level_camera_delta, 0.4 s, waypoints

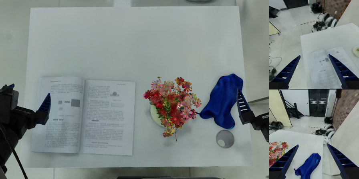R 345 801 174, -26 28 92, 96 -2 27, 102. L -298 814 160, 19 58 79, 97 2 -25, 102. Camera 1043, 0 98 21, 100 0 0

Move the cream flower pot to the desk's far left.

L533515492503514497500
